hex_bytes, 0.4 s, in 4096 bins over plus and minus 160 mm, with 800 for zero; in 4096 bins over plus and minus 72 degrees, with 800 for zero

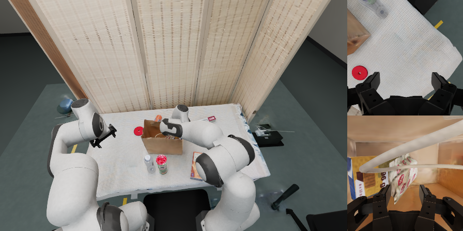R -40 996 604, -27 96 3, -96 -27 5, 48. L -395 792 435, 0 100 0, -68 0 -73, 85. Camera 1165, -1 79 62, 100 1 0

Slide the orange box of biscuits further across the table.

7EA9074448008008006ED80080080080080080000A
